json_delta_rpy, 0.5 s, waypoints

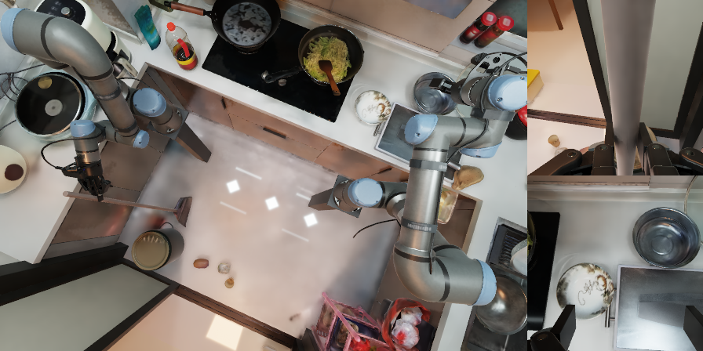R 376 -546 1246, 51 1 -86, 1 -100 0, 88. L -455 520 979, -80 -25 -54, -22 97 -11, 21. Camera -243 -147 2030, 14 6 -99, 40 -92 0

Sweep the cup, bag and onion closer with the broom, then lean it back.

{"left": {"position": {"x": -20.9, "y": -178.4, "z": 33.9}, "rotation": {"roll": 4.3, "pitch": 1.2, "yaw": 14.2}, "grip": 0.00}}
